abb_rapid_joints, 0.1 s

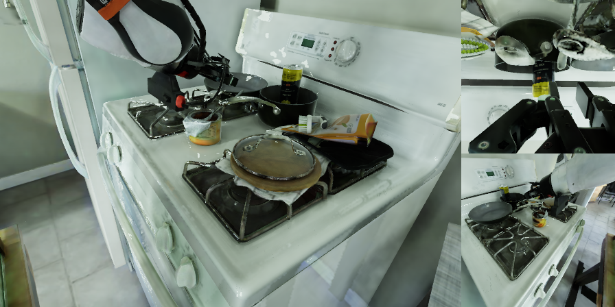R joints 34 3 -20 -127 -135 162 144, 638 163 146, 89 -1 -46, 2 100 0, 26. Camera 230 -361 348, 53 66 -53, 79 -61 4
MoveAbsJ [34.1,3.4,-19.7,-127.5,-134.7,161.7,143.9], vmax, fine, tool0;
g_MoveTo 26.5;

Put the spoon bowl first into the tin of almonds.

MoveAbsJ [32.8,-0.2,-20.9,-127.5,-107.7,168.2,116.3], vmax, fine, tool0;
g_MoveTo 61.5;
